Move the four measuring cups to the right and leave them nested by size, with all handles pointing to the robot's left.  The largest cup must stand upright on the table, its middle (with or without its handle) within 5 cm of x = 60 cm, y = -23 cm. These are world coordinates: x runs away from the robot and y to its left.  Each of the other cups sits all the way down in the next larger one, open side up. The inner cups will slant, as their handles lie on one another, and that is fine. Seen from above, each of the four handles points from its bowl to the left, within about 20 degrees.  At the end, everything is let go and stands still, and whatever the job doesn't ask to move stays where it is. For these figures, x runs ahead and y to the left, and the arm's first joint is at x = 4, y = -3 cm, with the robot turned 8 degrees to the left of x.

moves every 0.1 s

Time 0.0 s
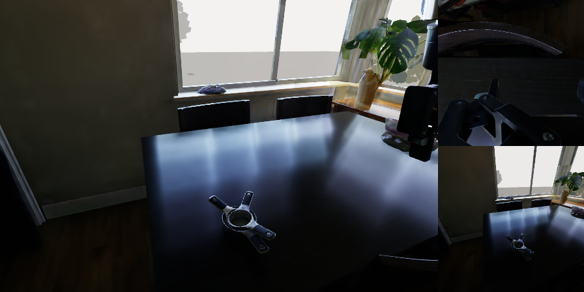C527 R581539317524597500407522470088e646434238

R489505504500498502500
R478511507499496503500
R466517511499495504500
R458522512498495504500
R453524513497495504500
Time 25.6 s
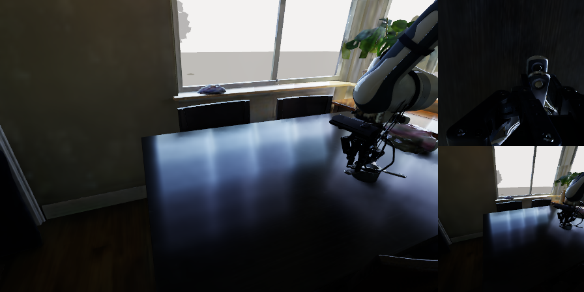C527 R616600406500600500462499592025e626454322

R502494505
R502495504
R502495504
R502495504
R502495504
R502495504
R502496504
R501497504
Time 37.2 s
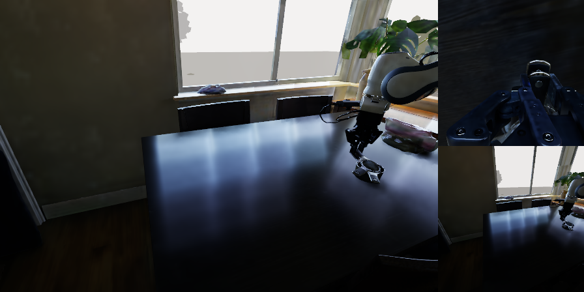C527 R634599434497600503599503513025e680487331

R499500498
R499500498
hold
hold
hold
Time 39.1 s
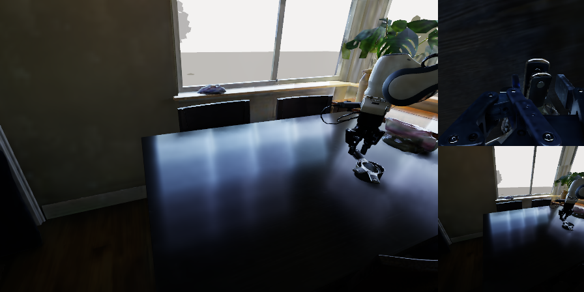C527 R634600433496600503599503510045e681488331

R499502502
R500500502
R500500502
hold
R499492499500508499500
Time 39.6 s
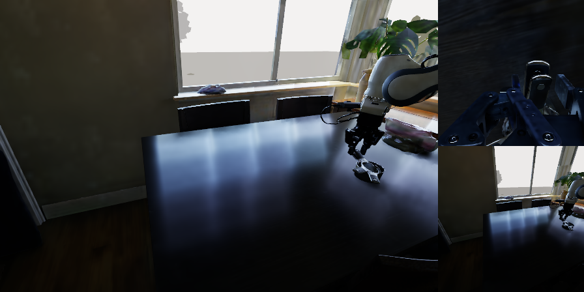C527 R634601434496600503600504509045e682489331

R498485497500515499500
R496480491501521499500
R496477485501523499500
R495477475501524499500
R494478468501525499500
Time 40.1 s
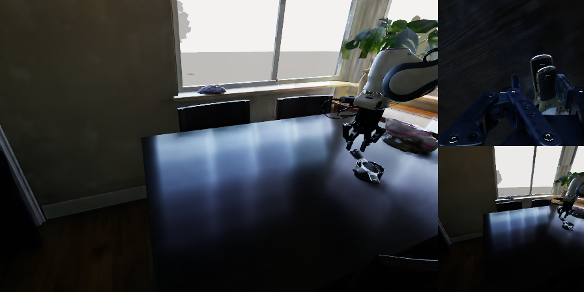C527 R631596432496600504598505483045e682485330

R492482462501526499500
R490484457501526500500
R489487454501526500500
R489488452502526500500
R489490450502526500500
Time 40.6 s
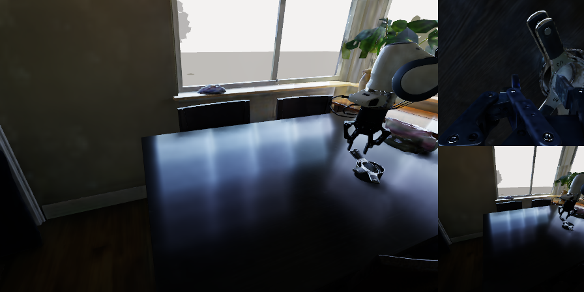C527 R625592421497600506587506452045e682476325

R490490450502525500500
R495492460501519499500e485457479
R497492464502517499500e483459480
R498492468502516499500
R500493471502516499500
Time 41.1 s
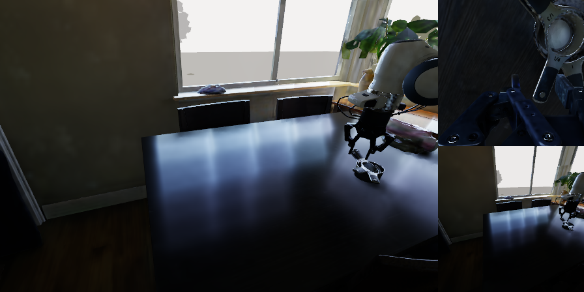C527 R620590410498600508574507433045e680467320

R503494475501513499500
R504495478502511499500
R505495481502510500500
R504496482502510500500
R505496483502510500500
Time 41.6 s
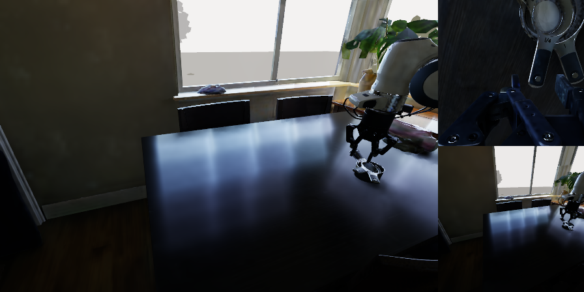C527 R618590405498600508565508424045e678463318

R504496484502509500500
R504495484502509500500
R505495486501508499500
R506496488501506499500
R507496491501504499500
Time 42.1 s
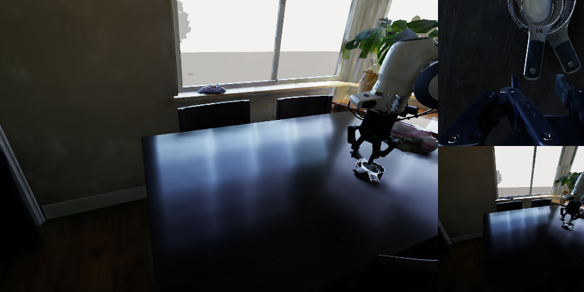C527 R617589402499600509558508419045e677460316

R506496493
R506496494
R506497494
R506497495
R506496497
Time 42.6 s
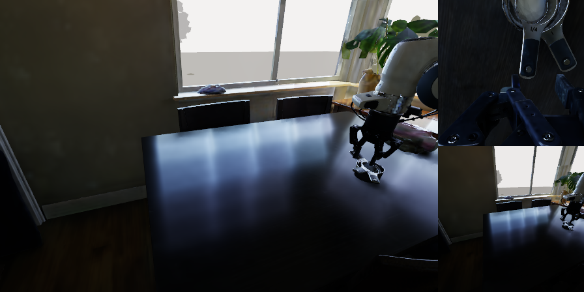C527 R618589400499600509557508418045e675458315

R504496499
R502497501
hold
R499501501
R498502501
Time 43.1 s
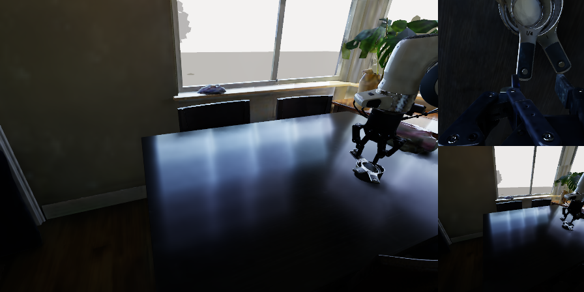C527 R619588400500599510557508418045e674456314

R497503501
R497502501
R497502501
R497502501
R497502501
R497502501
R498502501
R498501502
R499501502
R500500503
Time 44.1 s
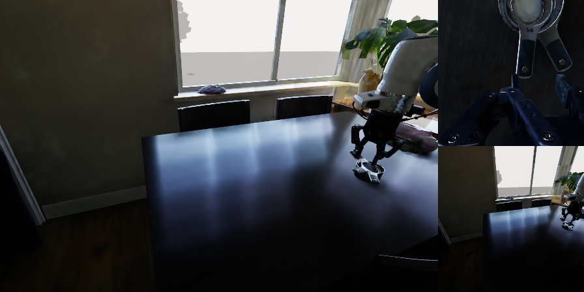C527 R619589399499600509557508418045e674456314

R501499503
R501499503
R501500502
hold
hold
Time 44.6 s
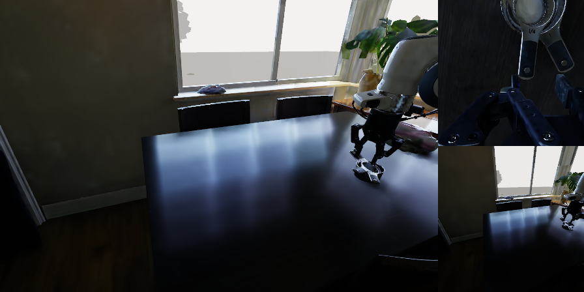C527 R619588400499600510557509418045e674457315

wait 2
R499514506500502500500
R497527512499504500500
R495537518499506501500
R492534517499506502500
R493530513500505502500
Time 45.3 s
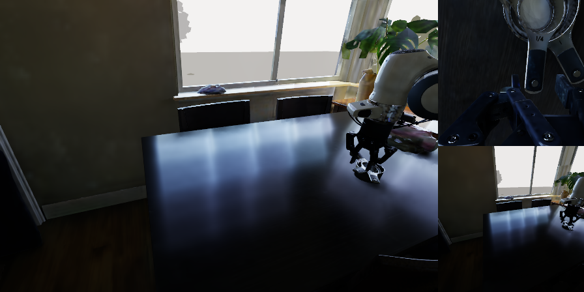C527 R618597403500600508555507416045e673463321

R495525509501504502500
R497519507501503501500
R498515505501503501500
R498507500
R499500495
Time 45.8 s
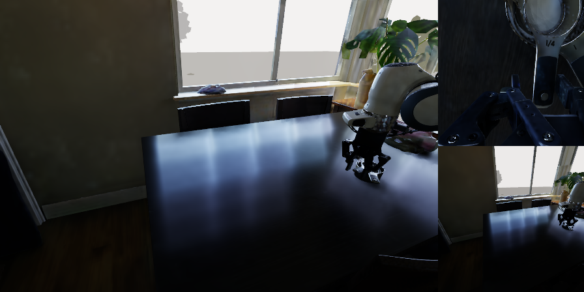C527 R618604405499600507554506416045e674468325

R499497495
R499496495
R500496495
R500496495
R500496495501502500460
R501496495501501500460
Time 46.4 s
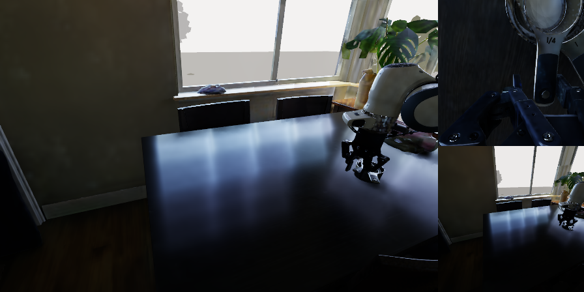C527 R617604404499600508552507415036e674468325

R502496496501501500460
R503496497501501499469
R503496499501500499473
R502497499500500499474
R501497500500500500474
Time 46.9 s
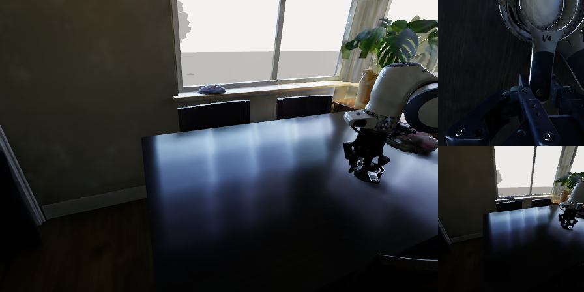C527 R618604403500600509552508415026e674467324

hold
hold
hold
hold
R500494497
R502487494
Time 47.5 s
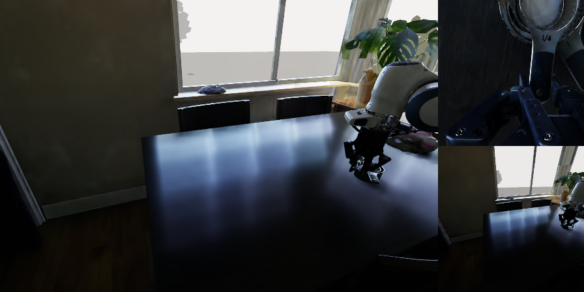C527 R618603403499600509552508415026e674466324

R503488496
R503490499e496490495
R503494500e494493498
R501497501
hold
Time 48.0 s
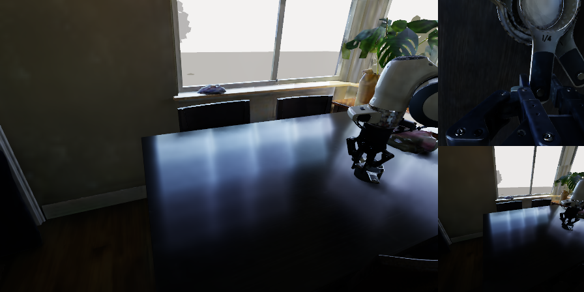C527 R619600403499600509550509414026e674464322

hold
hold
hold
hold
hold
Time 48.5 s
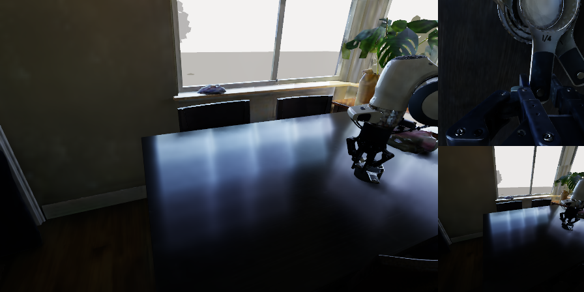C527 R618600403498600509551508415026e674464322

hold
hold
hold
hold
hold
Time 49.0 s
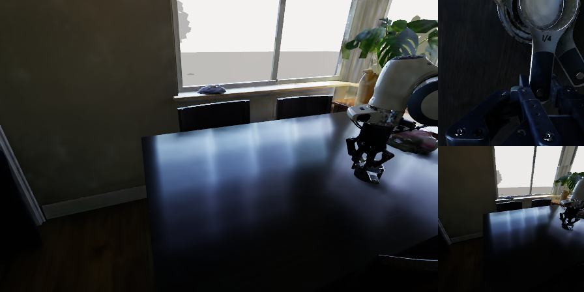C527 R619600403499600508552508415026e673463322

hold
hold
hold
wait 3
R496501505500508500490
R493501511499516500490
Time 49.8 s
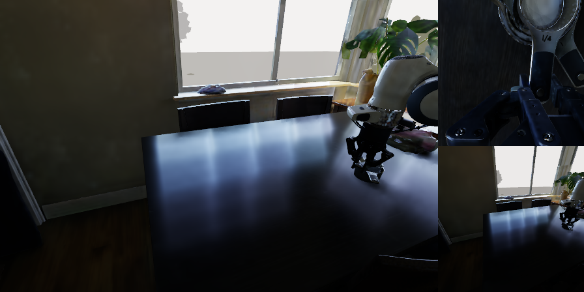C527 R619599404499600509549508413026e672464322

R492500516499524500490
R491500519499527500490
R493501519498529500490
R496502519498529500490
R499503519498530500490
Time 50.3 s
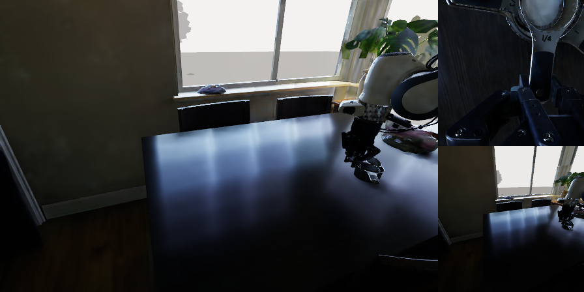C527 R615598411500600509520509402026e667464325

R500504519497530501490
R501505518497530501490
R502506518497530502490e491511512
R504506518498530502490
R505506518498530502490
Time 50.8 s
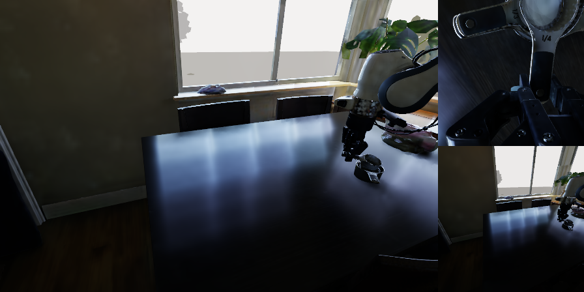C527 R616597419501600509484509402026e663466328

R506505517498530503490
R507505516498530503490
R509506515498530504490
R510507514498530504490
R511507513498530505490
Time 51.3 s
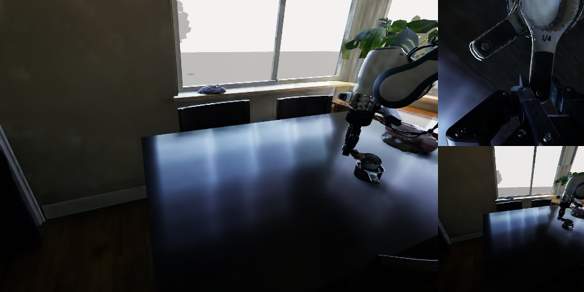C527 R619595426499599510450508414026e662467329

R512507512499530505490
R513507511499529506490
R513508510500529506490
R514509509500529507490
R515510508500529507490
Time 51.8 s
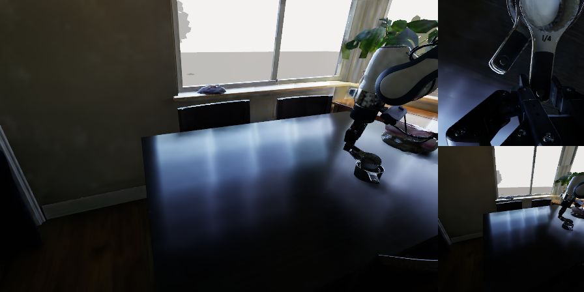C527 R624594432496599513423505436026e662467330

R516511506500529507490
R516511504500529507490
R517511502500529508490
R518510500500529508490
R518509497501528509490
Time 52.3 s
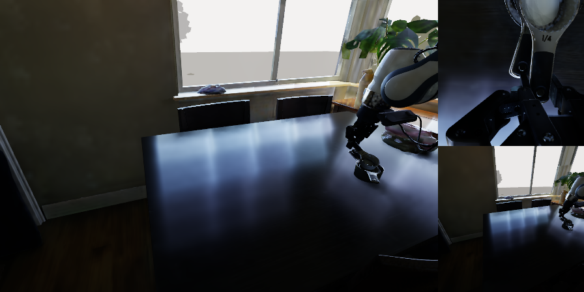C527 R630594436492598519406499466026e663468330

R517509494500525508490
R515509491500521507490e504497496
R510512489498514505490e503499498
R506514488498508503490
R503516488497504501490
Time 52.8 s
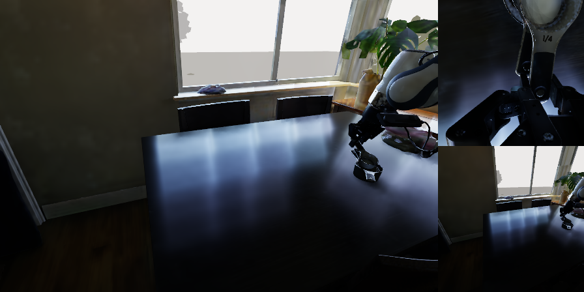C527 R634594439489597524401493485026e664468329

R501518488497503500490
R501517487496502500490
R501516485496502500490
R501515485496502500540
R501515485496502500540
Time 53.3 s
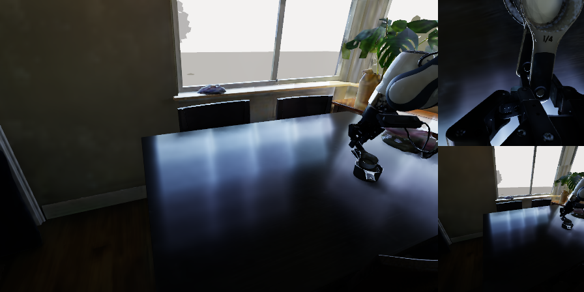C527 R634595439490597524401493485031e664468330

R501514485496502500540
R500514486496502500538
R499513487497502500529
R499511488497501500519
R499508492498500500509
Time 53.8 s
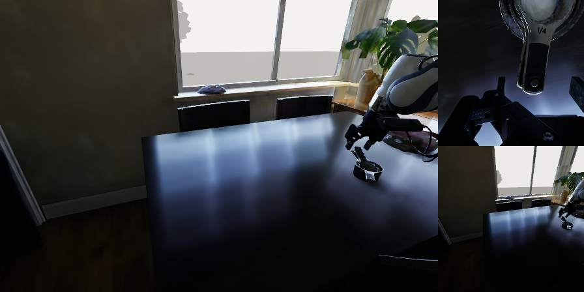C527 R634598435490597521401492487074e664468330

R500504497
hold
hold
hold
hold
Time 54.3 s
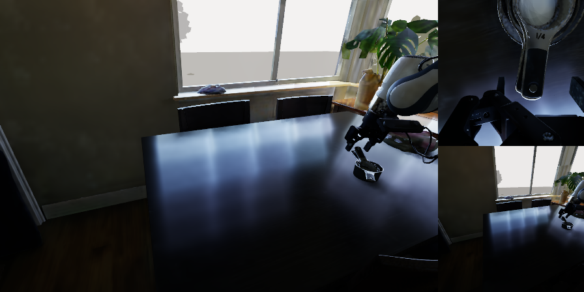C527 R634598435490597521401493487074e664468330

hold
hold
hold
hold
hold
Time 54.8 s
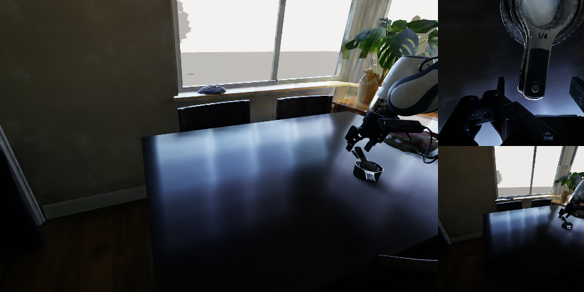C527 R634598435490597521401493487074e664468330

hold
hold
hold
hold
hold
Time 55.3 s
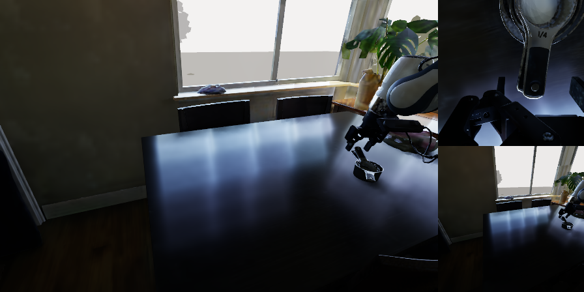C527 R634598435490597521401493487074e664469330

hold
hold
R501502498495503498500
R503505496489505496500
R503506496486508495500
R500506498484509494500
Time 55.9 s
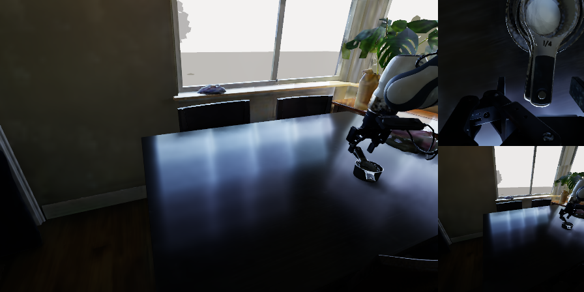C527 R637599433495599511400496492074e664470331

R497506500487508495500
R496506502489507496500
R497511503494505497500
R498515503497503498500
R499516502
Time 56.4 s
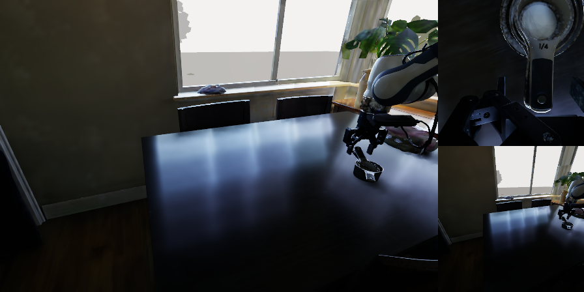C527 R636602432499600500400499497074e660473334

R499514502
R499509502
R498504502
R498501503
R498500503
